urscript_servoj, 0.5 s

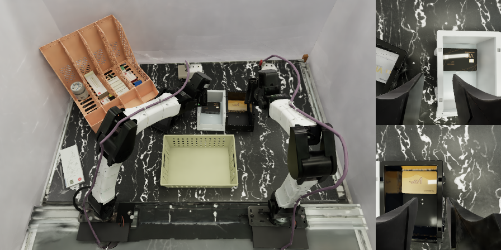R joints 7 96 63 -7 3 11, 445 -248 122, 76 5 -65, -3 -99 -11, 42. L joints -43 121 97 -21 -27 -31, 443 -19 121, 76 -8 -64, -3 -99 10, 41. Camera -196 -34 984, 51 5 -86, 3 -100 -4
servoj([0.1238, 1.6803, 1.0982, -0.1296, 0.0501, 0.1838]) # right
rq_move(138) # right
servoj([-0.7418, 2.1126, 1.6849, -0.3751, -0.4632, -0.5494]) # left
rq_move(140) # left

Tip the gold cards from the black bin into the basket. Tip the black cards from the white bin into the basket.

servoj([0.1132, 1.7692, 0.9772, 0.0895, 0.0499, 0.1814]) # right
rq_move(140) # right
servoj([-0.7574, 2.1790, 1.5830, -0.2160, -0.4682, -0.5614]) # left
